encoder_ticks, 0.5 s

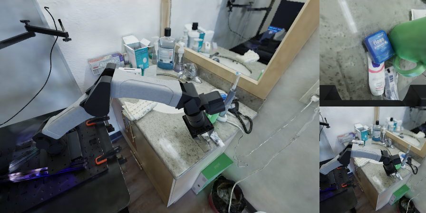R joints -26 146 131 -52 -14 -99, 534 -265 29, 45 5 -89, 87 -26 42, 38. Camera 205 -445 518, 37 61 -70, 86 -51 1
1749,3709,3543,1454,1888,919,38

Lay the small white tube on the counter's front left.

1745,3743,3576,1480,1880,910,26
